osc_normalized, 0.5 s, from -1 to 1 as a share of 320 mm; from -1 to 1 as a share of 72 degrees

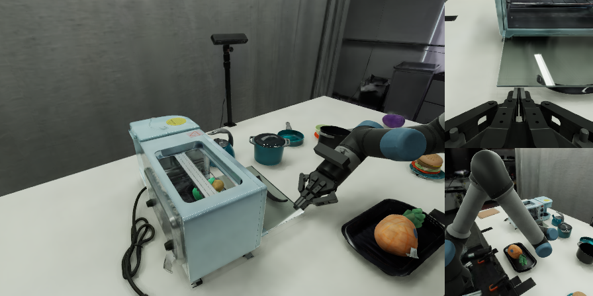R 564 109 35, 8 83 -56, 100 -9 0, 2. Camera 280 555 508, 71 -48 -51, -57 -82 -2

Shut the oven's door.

[0.000, 0.002, 0.035, 0.000, 0.000, 0.000, 0.96]
